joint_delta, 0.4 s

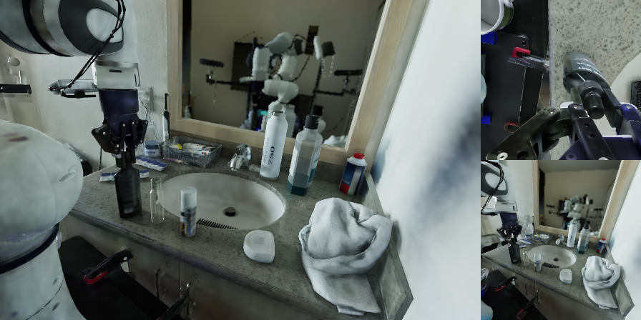R joints 13 -47 14 -166 10 119 96, 262 127 155, 0 -1 -100, 98 19 0, 28. Camera -43 -355 389, 81 46 -38, 53 -85 10

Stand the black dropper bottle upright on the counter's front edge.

R499502503501510503488472
